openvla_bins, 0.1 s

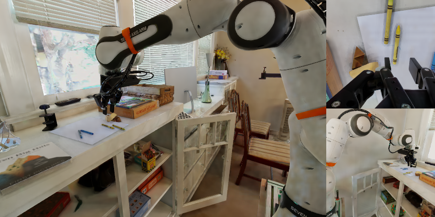R -248 11 719, -17 90 41, -57 25 -79, 34. Camera 294, -2 -96 -29

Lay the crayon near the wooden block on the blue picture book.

128 128 128 128 128 128 100
